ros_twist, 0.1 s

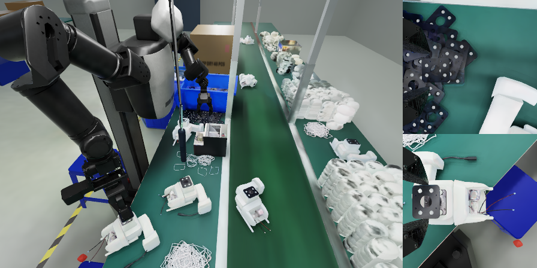R 19 -492 137, 3 -4 -100, -68 73 -5, 53. L 222 320 58, 5 0 -100, -99 -12 -5, 53. Camera 347 -840 819, -10 78 -62, 99 13 0

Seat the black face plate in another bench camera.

right_twist: {linear: {x: -0.014, y: -0.014, z: -0.019}, angular: {x: 0.00, y: 0.00, z: 0.00}}
right_gripper: {position: 0.046}
left_twist: {linear: {x: 0.000, y: 0.000, z: 0.000}, angular: {x: 0.00, y: 0.00, z: 0.00}}
left_gripper: {position: 0.053}
